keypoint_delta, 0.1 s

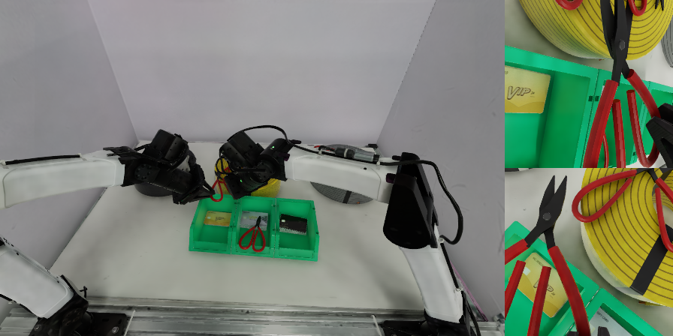R -37 501 502, -31 79 53, 85 -3 53, 9. L -117 502 476, 59 74 33, 75 -65 12, 8. Camera 662, 1 65 76, 100 -1 0

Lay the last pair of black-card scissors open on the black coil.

R529491523486498487465497484 L479493519512501463524491472
